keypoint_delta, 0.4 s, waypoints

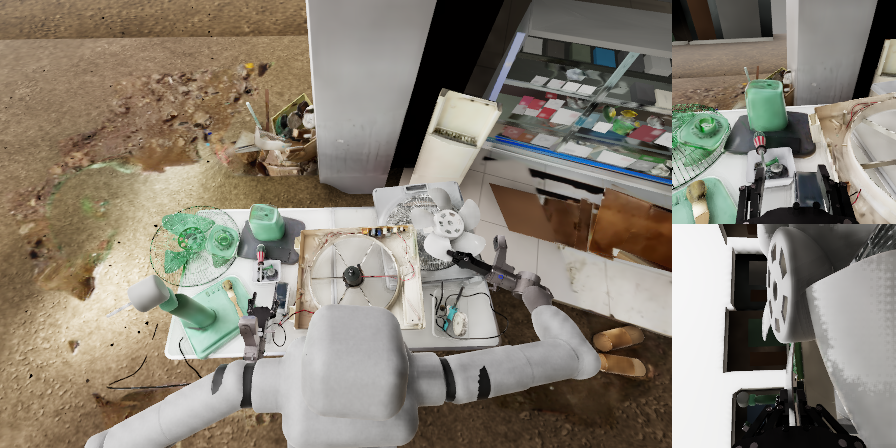R 399 1011 408, -88 6 48, 6 100 -3, 9. L -230 1020 260, 4 20 98, 100 0 -4, 59. Camera 1195, 0 89 46, 100 0 0

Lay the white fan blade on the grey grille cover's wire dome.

R500516501501508501500490501 L500500500496500500505500500
